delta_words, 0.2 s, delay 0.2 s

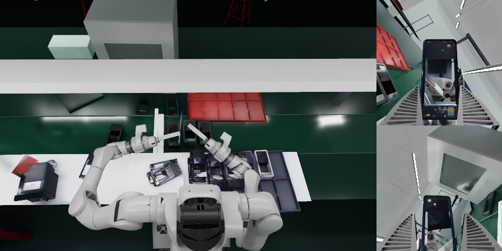R 28 1024 636, -77 -20 61, 11 90 43, 91. L -47 1044 606, 96 -7 26, 7 -87 -48, 74. Camera 1279, 1 85 53, 100 -1 0

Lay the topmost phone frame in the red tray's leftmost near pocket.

R left 10 up 3 away 1 ccw 2 tipleft 4 open 1 L right 9 up 8 away 1 tipnear 2 ccw 3 tipright 4 close 11
